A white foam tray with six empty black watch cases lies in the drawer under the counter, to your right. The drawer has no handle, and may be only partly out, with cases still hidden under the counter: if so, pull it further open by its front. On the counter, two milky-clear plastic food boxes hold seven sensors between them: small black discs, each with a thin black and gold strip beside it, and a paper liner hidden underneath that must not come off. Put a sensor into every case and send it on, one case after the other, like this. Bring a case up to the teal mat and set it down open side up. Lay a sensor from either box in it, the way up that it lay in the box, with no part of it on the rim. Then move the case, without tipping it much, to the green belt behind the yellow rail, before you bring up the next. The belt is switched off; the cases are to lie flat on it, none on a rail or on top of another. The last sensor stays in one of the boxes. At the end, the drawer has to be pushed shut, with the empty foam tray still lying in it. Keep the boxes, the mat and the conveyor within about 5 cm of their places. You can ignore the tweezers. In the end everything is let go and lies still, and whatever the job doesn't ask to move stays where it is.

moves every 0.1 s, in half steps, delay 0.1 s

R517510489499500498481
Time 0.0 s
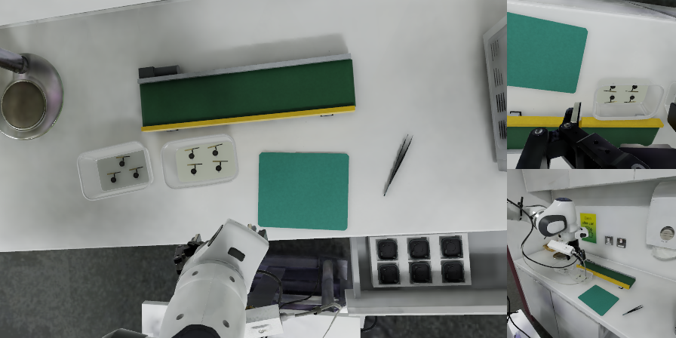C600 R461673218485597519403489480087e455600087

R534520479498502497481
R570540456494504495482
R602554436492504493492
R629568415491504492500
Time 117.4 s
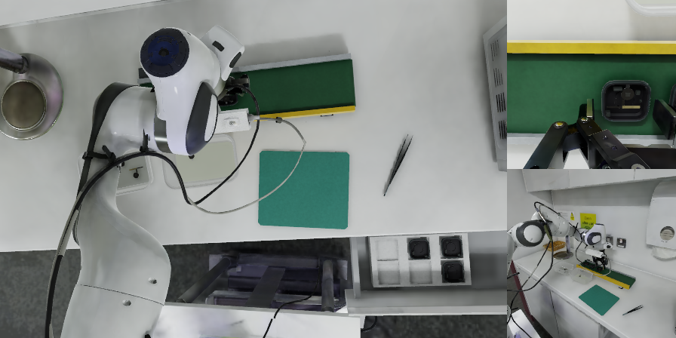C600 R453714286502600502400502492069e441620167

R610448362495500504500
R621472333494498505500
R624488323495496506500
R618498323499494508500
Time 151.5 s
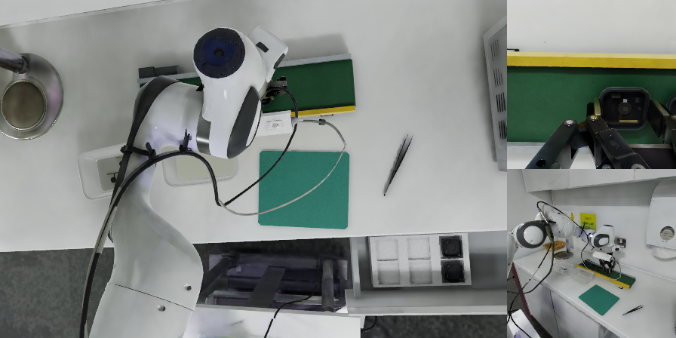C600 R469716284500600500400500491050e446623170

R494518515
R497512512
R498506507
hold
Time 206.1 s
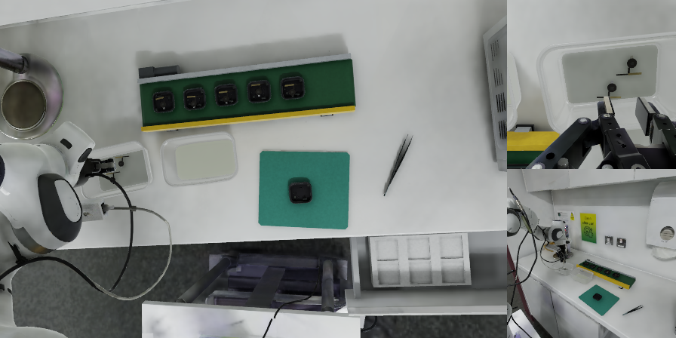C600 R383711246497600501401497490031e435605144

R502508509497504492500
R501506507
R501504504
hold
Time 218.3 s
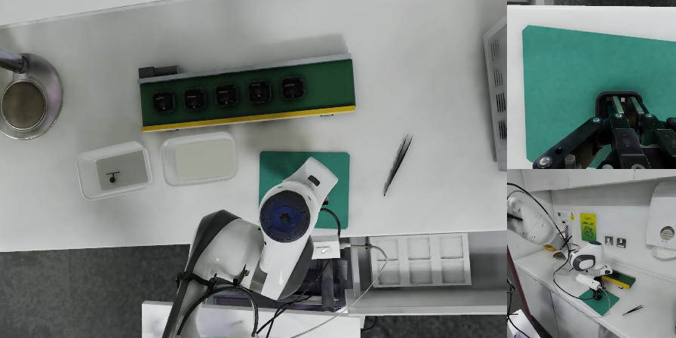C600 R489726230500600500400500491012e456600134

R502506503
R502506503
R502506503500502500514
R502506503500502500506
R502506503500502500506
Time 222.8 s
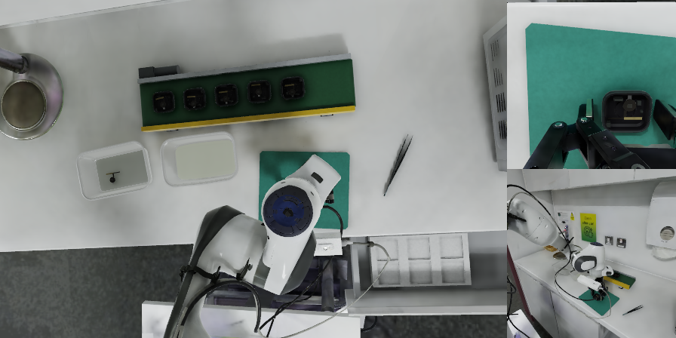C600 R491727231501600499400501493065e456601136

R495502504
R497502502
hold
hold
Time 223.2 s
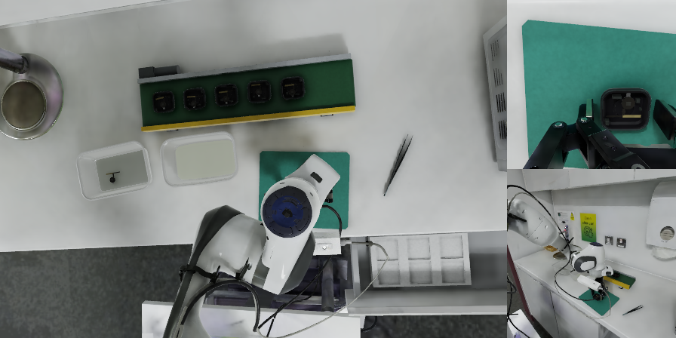C600 R490728231500600500400500493065e456601136

hold
hold
hold
R500500500500500500460
R500500500500500500460
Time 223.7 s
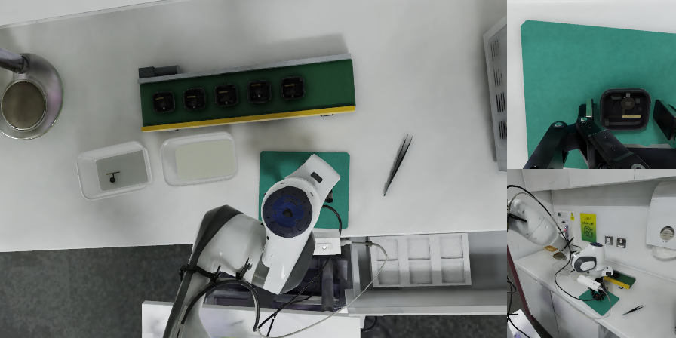C600 R490728231500600500400500493063e456601136

R500500500500500500460
R500500500500500500460
R500500500500500500460
R500500500500500500460
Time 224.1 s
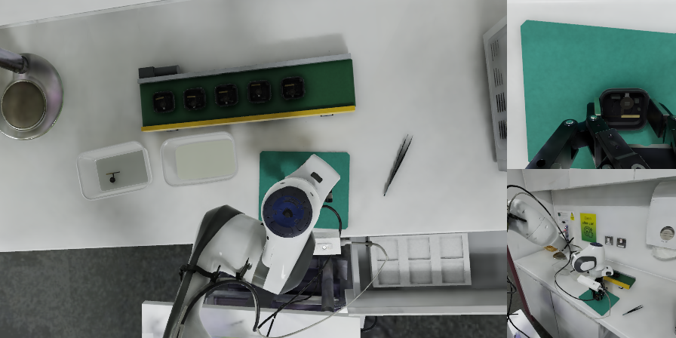C600 R490728231500600500400500493050e456601136

R500500500498500501460
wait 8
R500480500
R500460500
R505424516
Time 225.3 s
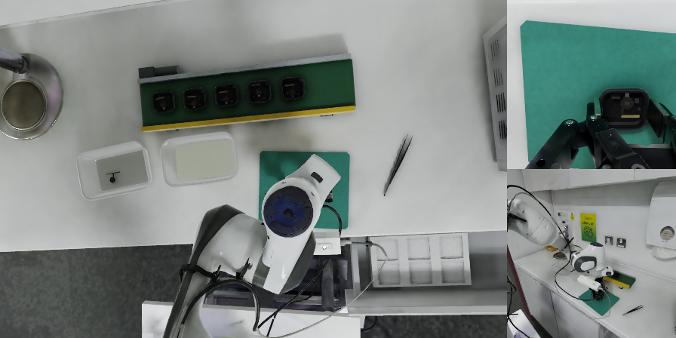C600 R490727232500600500400500494050e456601136

R508392529
R518388569
R530398604
R539434639500498497490
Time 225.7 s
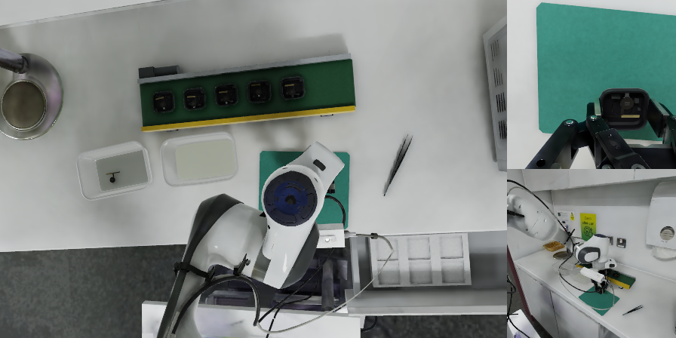C600 R492713240499600500400499493050e456602138

R546470667
R553498686
R558512696
R561518690
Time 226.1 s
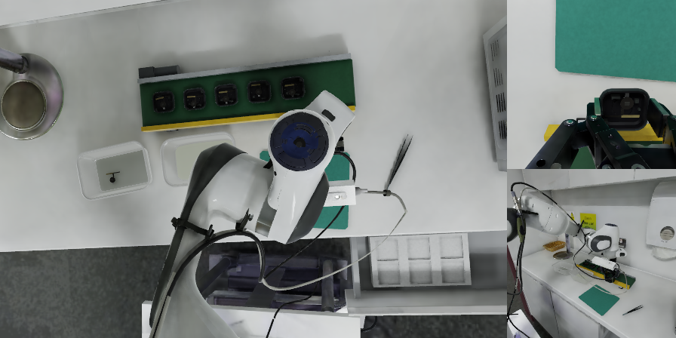C600 R496708263499600501400499492050e457610153

R561518680
R553532646
R543542618
R532540577
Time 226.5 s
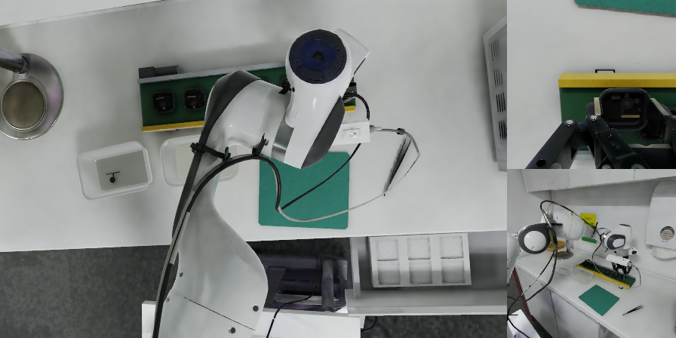C600 R502713284500600499400500492050e461625171

R524534544
R518518524
R515502513
R515496509
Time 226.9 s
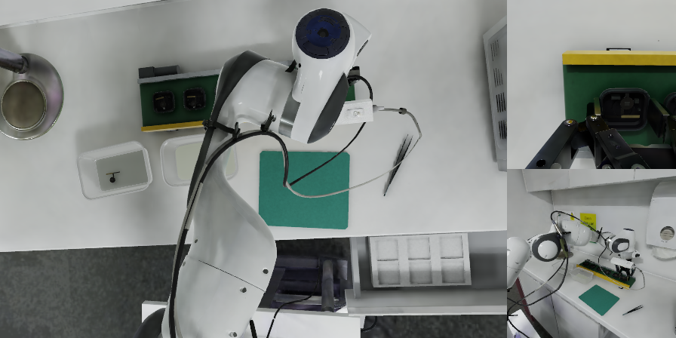C600 R503719289501600499400501491050e462634178

R512498506
R514498505
R512498503
R512498503
R512498503
R512498503
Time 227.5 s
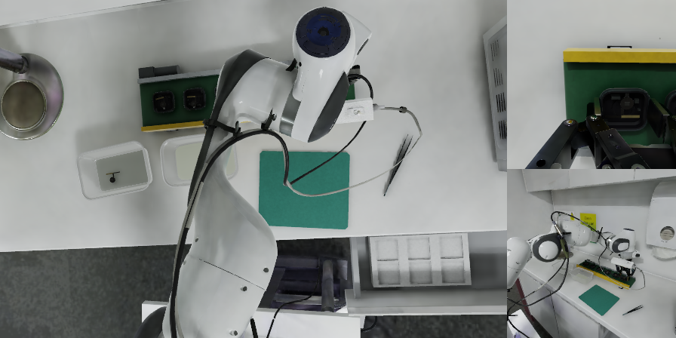C600 R503719289501600499400501491050e463634178

R512498503
R510498503
R507498502
hold
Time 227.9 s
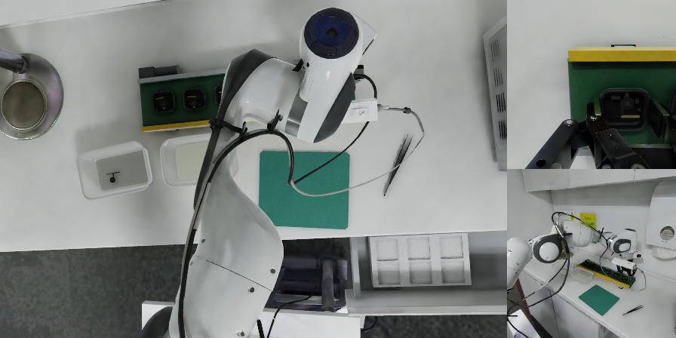C600 R505719289499600500400499492050e464635178

hold
hold
hold
hold
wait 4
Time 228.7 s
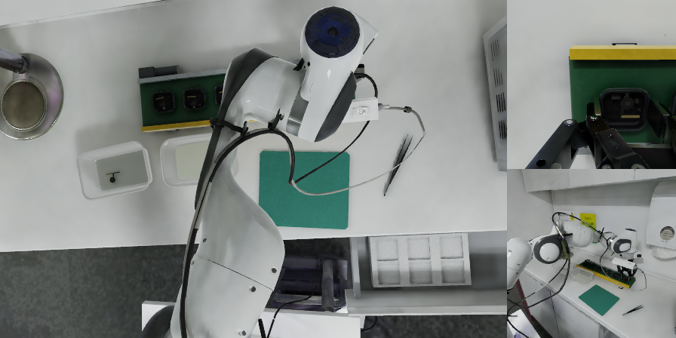C600 R505719290500600500400500492050e464635178

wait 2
R499500498
R499504498
R499504498500500500514
R500504497500500500512
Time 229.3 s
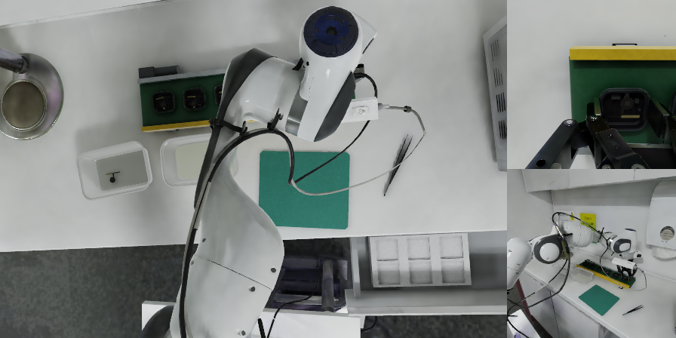C600 R504719290500600500400500492050e464635178

R500504497500500500512
R500504497500500500507
R500484497
R502464496
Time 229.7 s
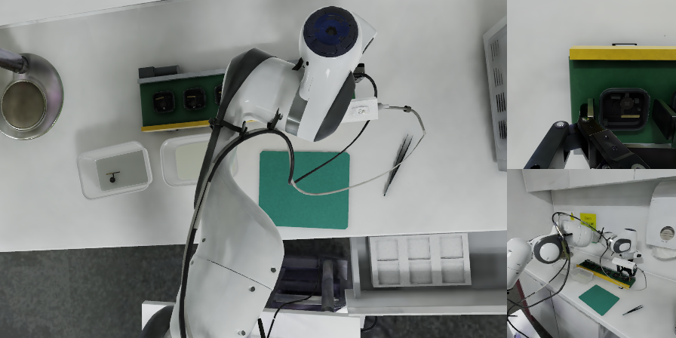C600 R504719290500600500400500492062e464634178

R514438466500500500460
R530418434503500500460
R552430384504502502460
R565452339505500504460
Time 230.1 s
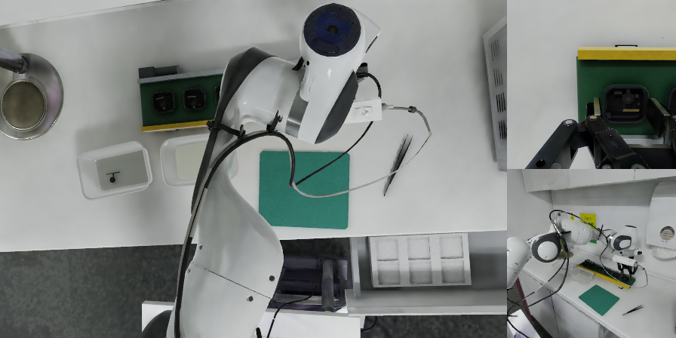C600 R508711286501600500400501493042e465629174

R570476309506498505460
R567494296508498504468
R558502291511496504478
R552504293512496503487
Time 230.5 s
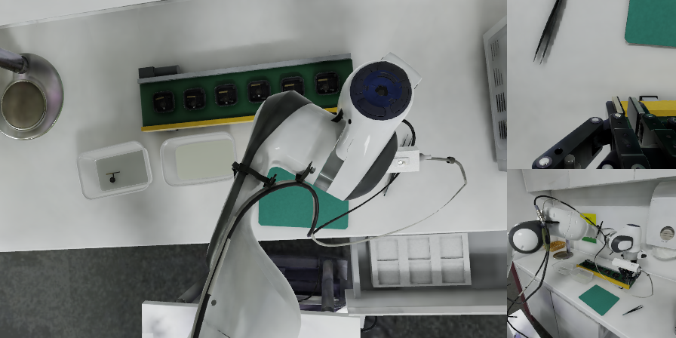C600 R523708262501600500400501494004e465615160

R548504294512496503500
R547502296514496502500
R548504301514496502500
R549504305516496501500
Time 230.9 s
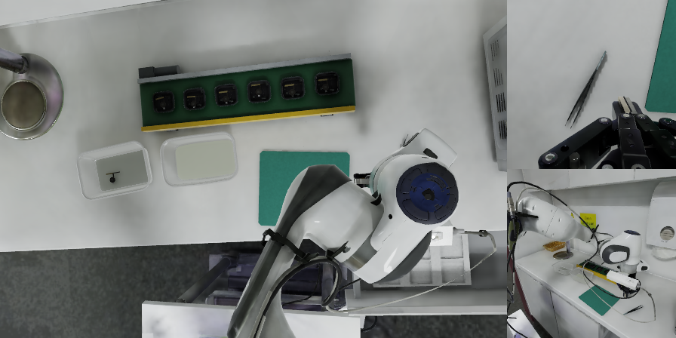C600 R534708235500600503400500495001e465605143

R546510308516496501500
R546516311516496501500
R541526314517494499500
R538532317517494499500
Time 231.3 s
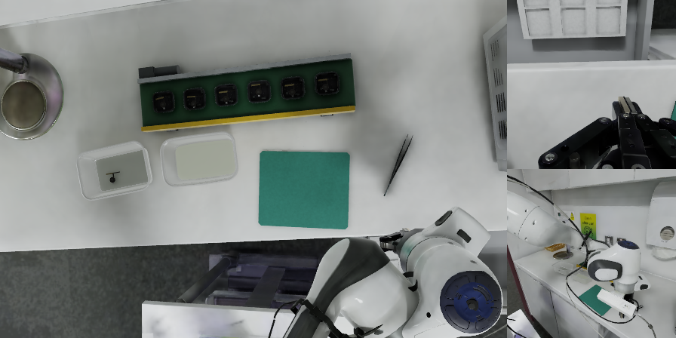C600 R545710207499600506400499495001e465600129

R535542319517496499500
R533548323519496498500
R531554327519496498500
R529556331520496500500
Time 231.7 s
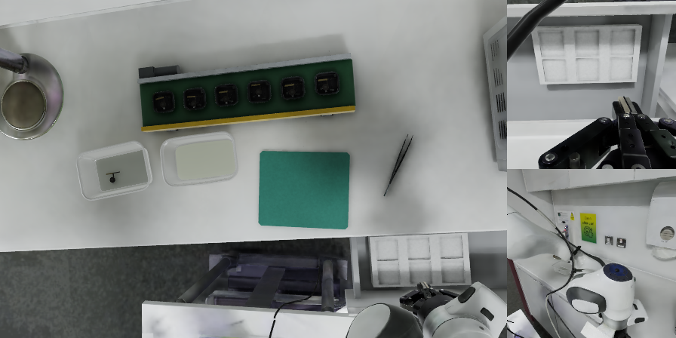C600 R554717179498600510400499494001e465598119

R524572345522496498500
R526584356522498498500
R516612399518498497500
R514634436512500496500
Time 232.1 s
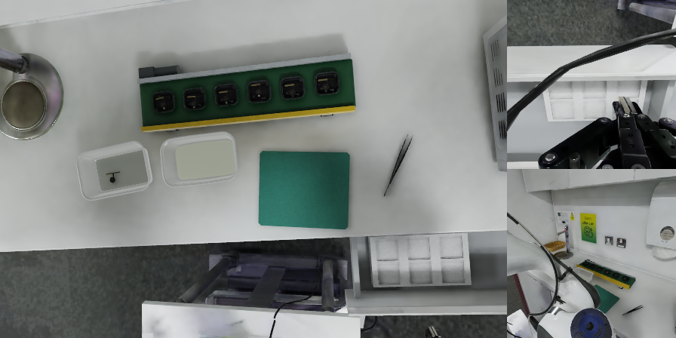C600 R558727157496598519400497493001e468599117

R509638473504500495500
R509634488498498494500
R509606493495498494500
R511578494495500494500
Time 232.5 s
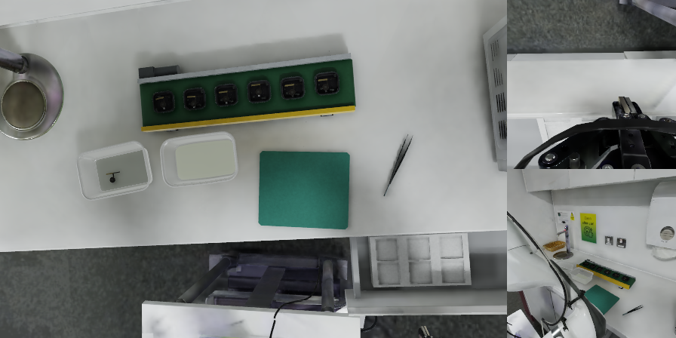C600 R557745155495598522400497492001e474602128

R515544491498500494500
R517520489499502493500
R516506488502502493500
R513500487502502493500
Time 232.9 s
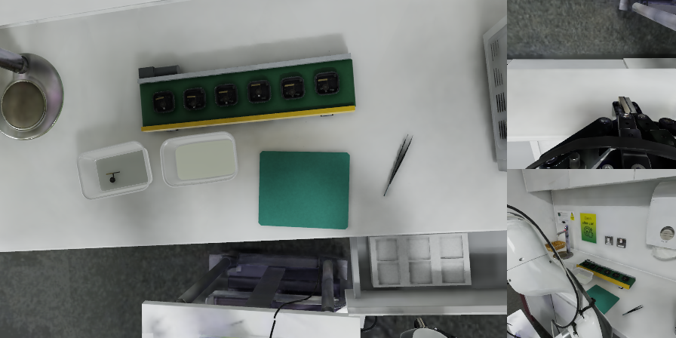C600 R558750156495598519400497491001e478605135

R510502487502502493500
R507502489504502495500
R504502489504502495500
R501504492
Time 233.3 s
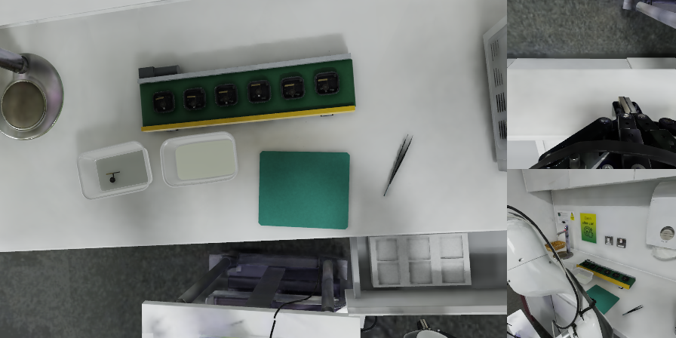C600 R560750155497598521400499492001e478605135

R496504495
R493504498
R493502501
R496500501
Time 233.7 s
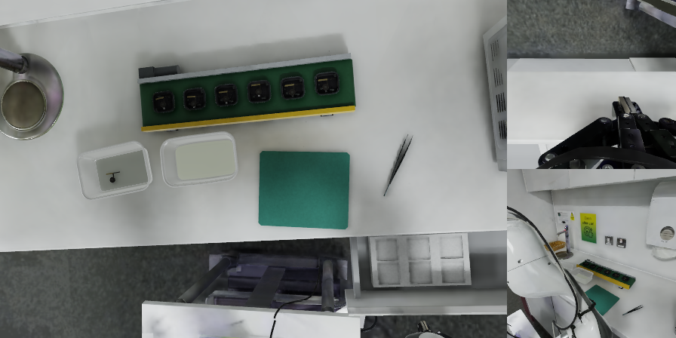C600 R560750154498598521400500492001e479605135

hold
R501496502
R501496502
R501496502
R501496502
R501496502
R501496502
R501496502
R501496502
R501496502
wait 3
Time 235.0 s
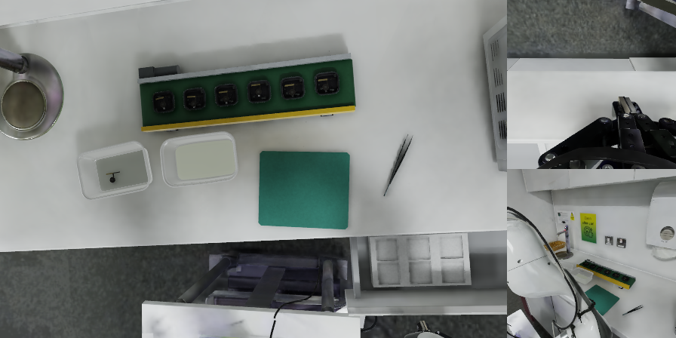C600 R560750154498598521400500492001e478605135

hold
R498500507
R498500517
R497500525
R496500531
R497502538503502500500
R498502540
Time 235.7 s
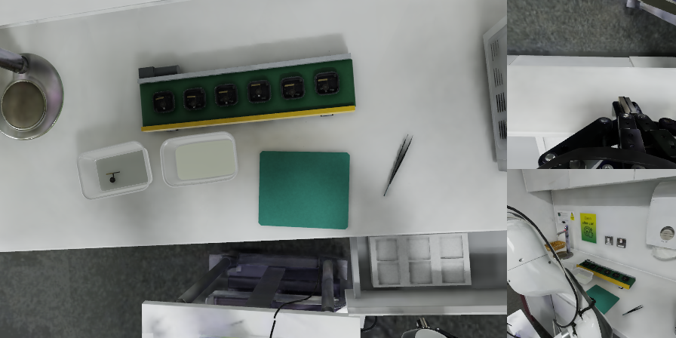C600 R559750157498598522400500491001e478605135

R498504550507504502500
R497504558510504503500
R497506581514504502500
R495506602517500502500
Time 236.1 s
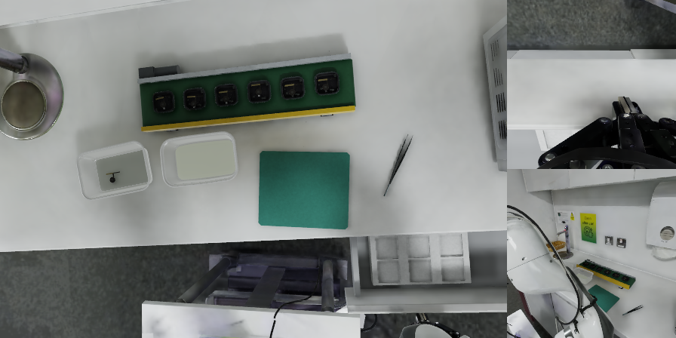C600 R559750162499597526400501493001e478605136

R494508623521498504500
R494508636524498504500
R493510642525496506500
R494510643526496505500
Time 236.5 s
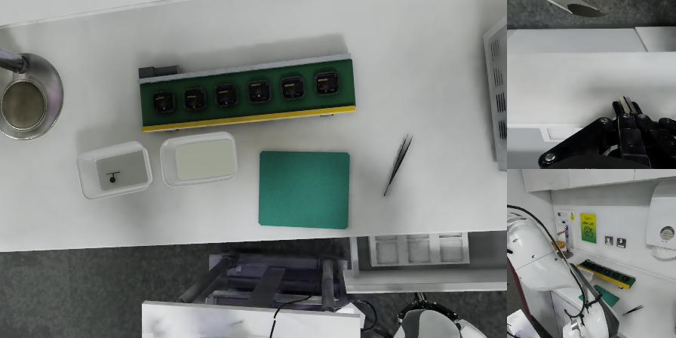C600 R557749177500594535400502494001e478606138

R494512636525496506500
R495512628525496506500
R496514612523496507500
R497514601521496507500
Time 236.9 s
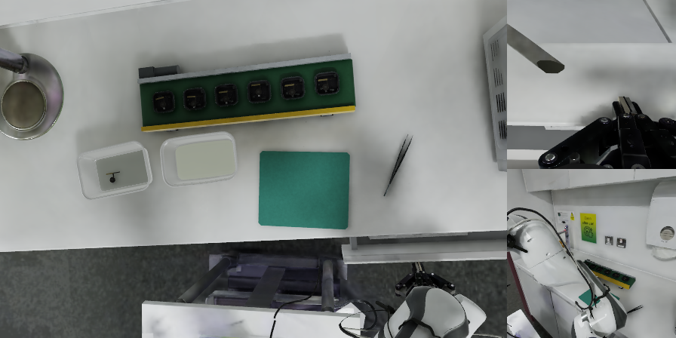C600 R556749193499589546400502494001e479609142

R499516584516496508500
R499516571512498506500
R501516560509498505500
R500516553506498505500
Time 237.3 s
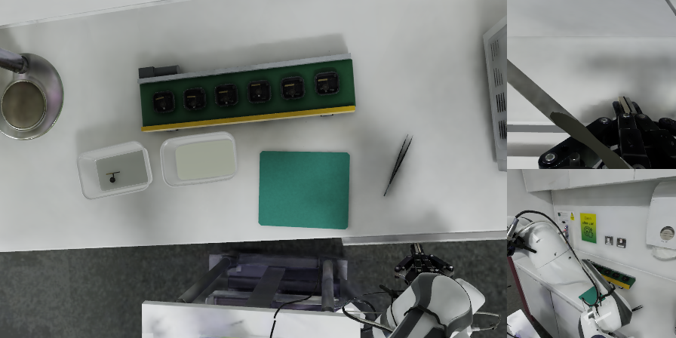C600 R555749202498586551400502494001e480610145

R500518548504498505500
R500518548504498505500
R500518548
R498518550
